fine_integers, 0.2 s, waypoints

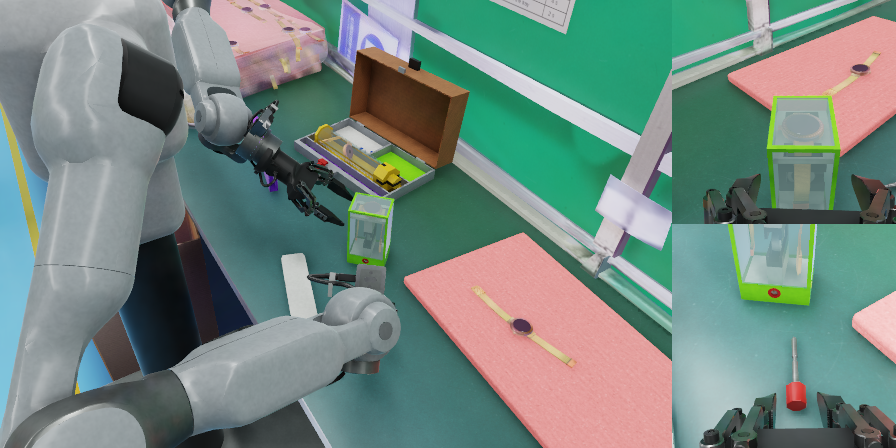R 320 -238 16, 42 56 -72, 80 -60 1, 35. L 366 -71 112, 59 -61 -53, -72 -70 0, 77. Camera -64 -776 793, 38 65 -66, 87 -50 0
32038,-23772,1650,-23582,-11847,-9631,3505,36565,-7093,11242,22634,-9582,12568,7677

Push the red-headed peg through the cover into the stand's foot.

32181,-23504,1418,-23634,-11757,-9647,544,37995,-8337,9930,22638,-9588,12593,7674
